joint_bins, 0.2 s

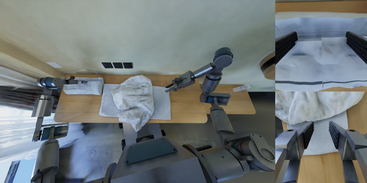R joints 156 -62 -100 -88 75 135 -22, 403 -270 238, 2 42 -91, 90 -41 -17, 32. L joints -141 -60 128 -61 -47 71 1, 712 516 90, 40 -9 -91, -24 -97 0, 91. Camera 246 20 874, 28 -6 -96, -21 -98 0

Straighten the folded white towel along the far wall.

128 128 128 128 128 128 128 88 130 130 127 124 128 129 127 254
